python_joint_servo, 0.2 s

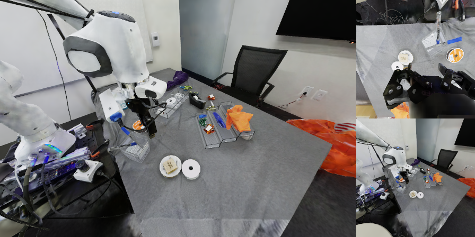R joints -12 4 -27 -135 2 137 -39, 380 -316 195, -4 1 -100, 6 100 1, 88. Camera 314 -653 535, 39 62 -67, 82 -58 -6
arm.servo_j([-0.214, 0.077, -0.474, -2.361, 0.033, 2.395, -0.686])
arm.gripper.move(0.088)

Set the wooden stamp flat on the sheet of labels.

arm.servo_j([-0.335, 0.379, -0.445, -2.174, 0.261, 2.502, -0.920])
